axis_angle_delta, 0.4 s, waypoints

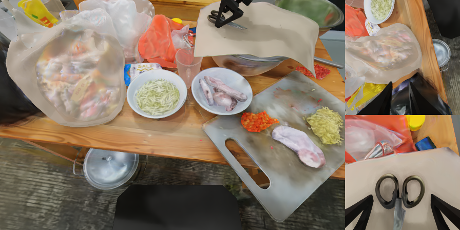R 720 -124 123, 12 38 -92, 94 -34 -1, 85. L 387 352 212, 33 -41 -85, -79 36 -49, 24. Base. Camera 218 25 380, 50 0 -87, 1 -100 0

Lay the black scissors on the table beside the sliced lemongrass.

right position: 0.5 0.4 -0.8; rotation: 0.21 -0.87 -0.45 1.0; gripper: 7.7
left position: 0.0 0.0 0.0; rotation: -0.10 0.99 -0.07 0.6; gripper: 2.6
base: 0.0 0.0 0.0
